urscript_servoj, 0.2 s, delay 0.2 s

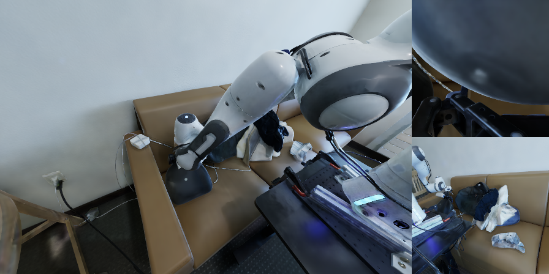R joints 52 75 -13 -78 20 161 30, 547 459 150, 17 7 -98, -1 100 7, 87. Camera 95 575 760, 64 -38 -67, -46 -89 6
servoj([0.9159, 1.3043, -0.2206, -1.3569, 0.3425, 2.8160, 0.5312])
rq_move(4)

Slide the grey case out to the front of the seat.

servoj([0.9163, 1.3042, -0.2197, -1.3587, 0.3408, 2.8041, 0.5310])
rq_move(2)
